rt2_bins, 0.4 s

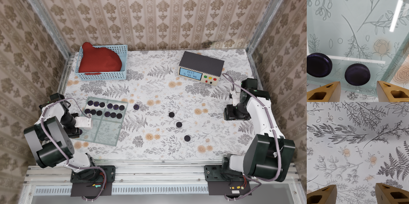R 234 -349 97, 15 -1 -99, 0 -100 1, 41. L 204 408 34, -2 0 -100, -99 -15 2, 40. Camera -156 -6 944, 49 3 -87, 0 -100 -4

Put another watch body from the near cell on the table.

0 128 128 128 128 128 128 144 128 128 116 128 128 128 150
